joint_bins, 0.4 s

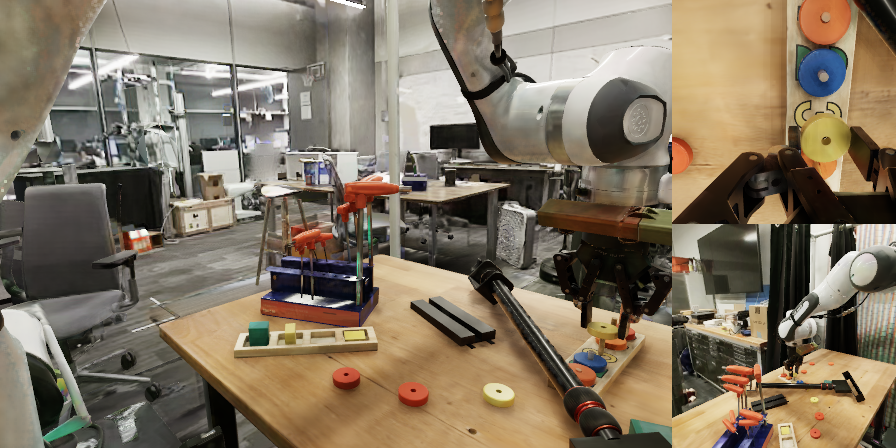R joints -14 33 0 -100 0 134 -14, 651 -156 57, 0 0 -100, 2 100 0, 35. Camera 50 -299 315, 64 74 -21, 75 -66 -3

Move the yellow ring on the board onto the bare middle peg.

128 131 128 128 128 131 128 2
